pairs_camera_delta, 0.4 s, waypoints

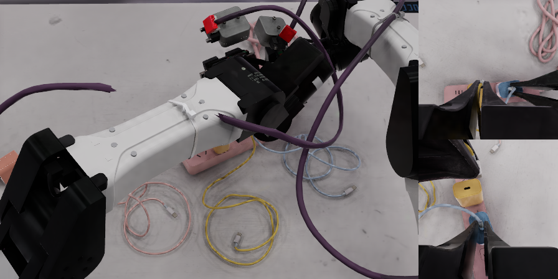R 72 -59 854, -90 39 18, -24 -80 55, 7. L 21 -66 802, -33 -37 87, 91 -38 18, 5. Camera 760, 1 -56 -83

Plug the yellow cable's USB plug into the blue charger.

R: position x=+5 y=+13 z=+16 rotation rx=-1.0 ry=+1.9 rz=-1.9 grip=-7 | L: position x=+0 y=+7 z=+3 rotation rx=-6.5 ry=-1.2 rz=+1.4 grip=-5
